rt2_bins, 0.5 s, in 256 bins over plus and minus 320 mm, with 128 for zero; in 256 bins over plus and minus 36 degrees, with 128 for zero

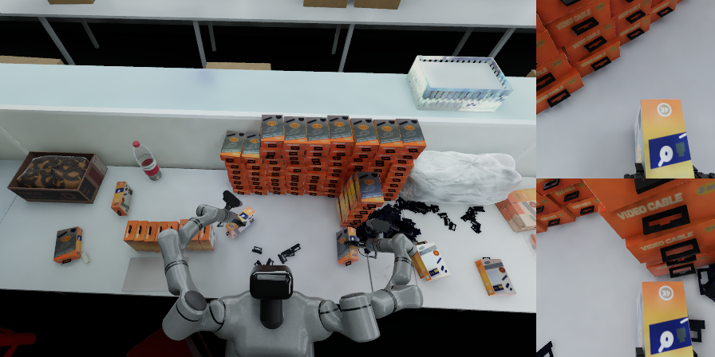R 362 -389 82, 34 36 -87, -6 -92 -40, 46. L 483 150 95, 31 -31 -90, -73 -69 -2, 46. Camera -109 14 1395, 54 0 -84, 0 -100 0

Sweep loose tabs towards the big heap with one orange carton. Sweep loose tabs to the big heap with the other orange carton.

0 128 128 128 128 128 128 140 128 129 124 129 129 128 141
